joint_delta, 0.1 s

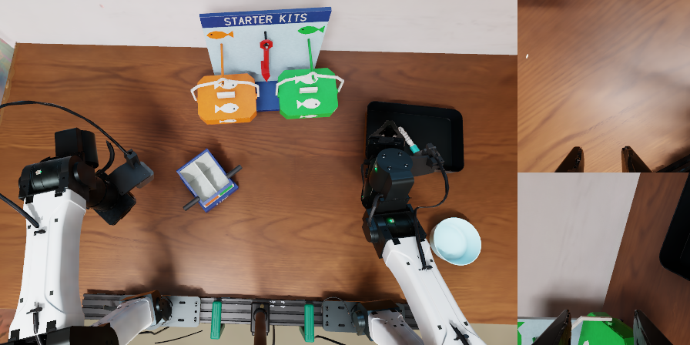R joints 10 76 43 10 25 77, 408 -266 229, 88 -30 -36, -44 -26 -86, 30. L joints 14 85 72 -78 0 54, 244 315 172, 0 1 -100, -65 -76 -1, 20. Camera 145 6 874, 25 1 -97, 3 -100 0

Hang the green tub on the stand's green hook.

R500499497500501501499 L500500500500500500501
